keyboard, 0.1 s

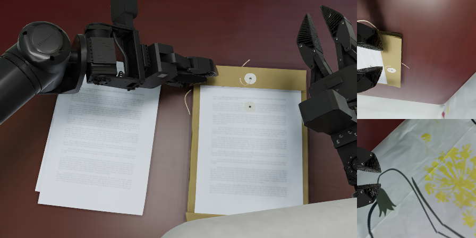R 216 615 321, -15 18 97, 72 -65 24, 20. L 60 823 299, 76 65 11, 64 -76 10, 29. Camera 875, 0 97 25, 100 0 0

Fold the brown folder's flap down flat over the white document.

L> r1
